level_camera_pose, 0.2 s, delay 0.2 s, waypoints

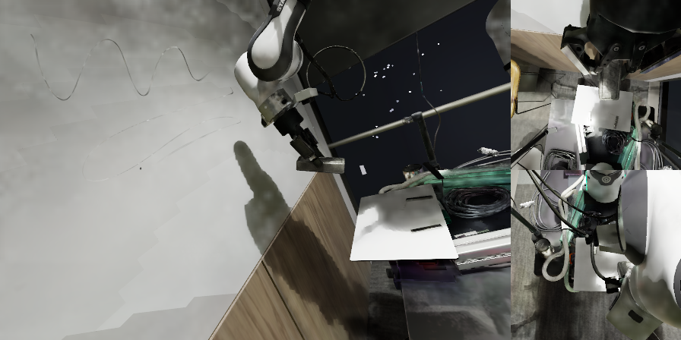R 122 158 572, 22 97 -12, 40 2 91, 50. Camera 437, -9 17 98, 89 45 0
R531539393522597488540502591050

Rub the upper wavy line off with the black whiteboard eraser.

R526511405492600495545509589010
